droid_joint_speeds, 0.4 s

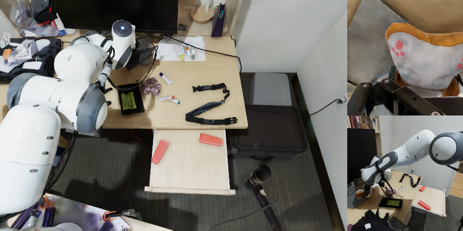R joints -3 69 12 -65 10 156 -63, 833 100 44, 36 25 -90, -79 60 -15, 83. Camera 136 -326 928, 43 11 -89, 25 -97 0

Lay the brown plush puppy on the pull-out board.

[0.00, 0.00, 0.00, -0.01, 0.00, 0.01, -0.01, 0.75]
